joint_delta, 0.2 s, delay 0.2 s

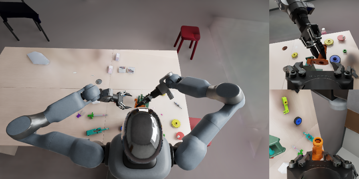R joints 59 50 -109 99 -71 31 54, 353 2 262, -35 77 -53, -67 18 72, 27. L joints -55 -16 83 -126 -59 21 39, 360 47 303, 16 -75 -65, -97 0 -23, 80. Camera -116 27 1247, 52 0 -85, 2 -100 1

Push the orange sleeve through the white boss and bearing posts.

R539529491493438462532473 L494499506500499498499501
